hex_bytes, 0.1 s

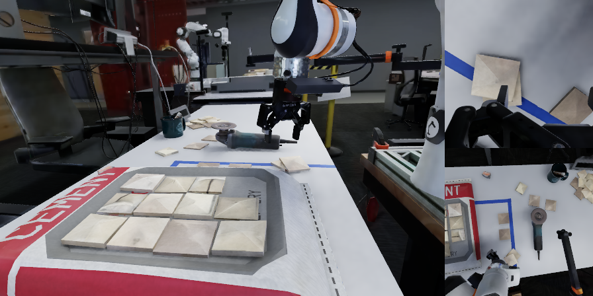R 150 208 666, -9 99 5, -92 -6 -39, 89. Camera 310, -2 31 95, 100 6 0

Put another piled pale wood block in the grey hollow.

7E777583280D7FF86100F
